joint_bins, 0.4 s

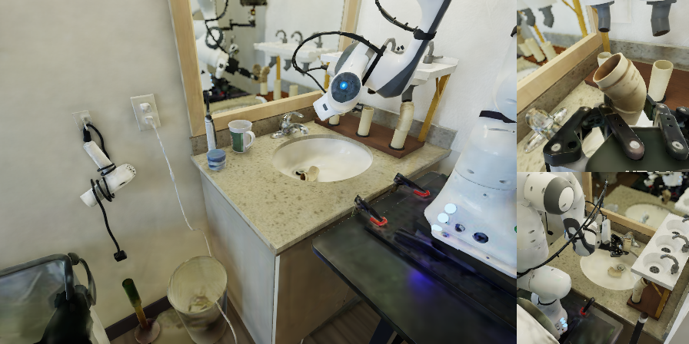R joints 18 5 -9 -152 -112 127 -14, 499 -76 176, 62 -66 -43, -77 -62 -17, 49. Camera -159 633 489, 74 -40 -55, -48 -88 -1

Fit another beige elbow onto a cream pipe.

128 133 128 126 118 115 115 26
